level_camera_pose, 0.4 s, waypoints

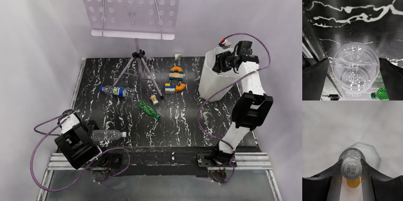R 357 732 652, -37 65 66, 90 7 44, 30. L -339 926 312, 6 100 0, -5 1 100, 92. Camera 950, -2 86 51, 100 2 0
R589683413463565566590507544030 L415731328506600500495501600092

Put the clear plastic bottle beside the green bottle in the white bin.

R589686414461566564589510544000 L415731328506600500495500600092
